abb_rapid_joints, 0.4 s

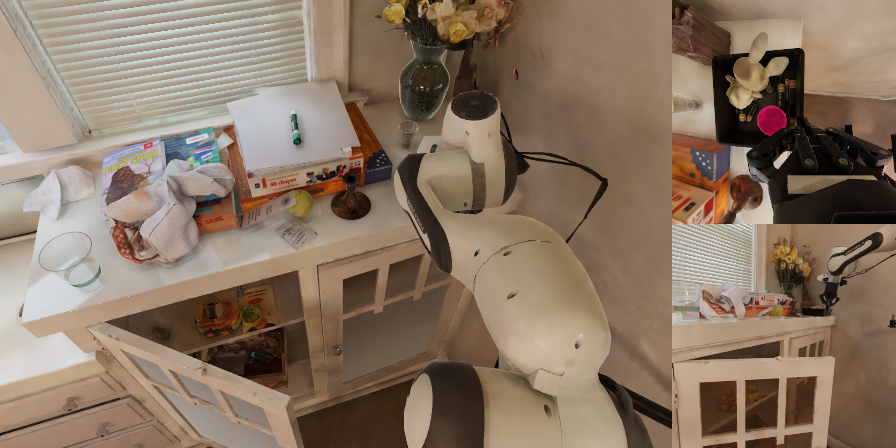R joints -58 39 21 -70 -24 125 -112, 577 -577 50, 14 -29 -95, -97 13 -19, 9. Camera 168 -11 754, 55 -34 -76, -53 -85 -1
MoveAbsJ [-57.5,39.3,21.1,-69.9,-24.0,124.6,-112.3], vmax, fine, tool0;
g_MoveTo 8.8;

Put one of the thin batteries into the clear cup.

MoveAbsJ [-62.9,38.5,24.8,-72.8,-21.2,127.5,-124.1], vmax, fine, tool0;
g_MoveTo 0.4;
